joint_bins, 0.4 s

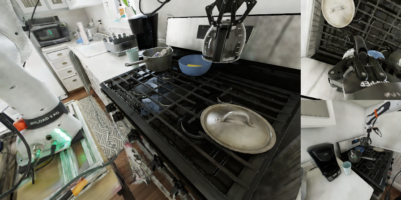R joints -18 23 -7 -87 1 109 -44, 609 -275 250, -4 -2 -100, -35 94 0, 31. Camera 128 -499 363, 42 66 -62, 78 -61 -12

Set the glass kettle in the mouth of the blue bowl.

132 141 144 151 107 118 57 0
